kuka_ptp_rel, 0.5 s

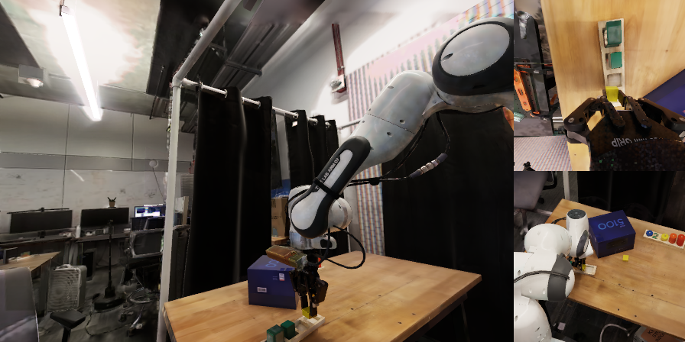R joints 11 1 5 -139 -1 140 99, 470 135 57, 2 2 -100, 99 11 2, 27. Camera -59 514 366, 90 -41 14, -41 -91 -5

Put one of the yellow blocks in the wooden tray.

PTP_REL {A1 0.34, A2 1.87, A3 0.17, A4 -0.22, A5 -0.17, A6 2.34, A7 -1.28}
GRIP(0.5)
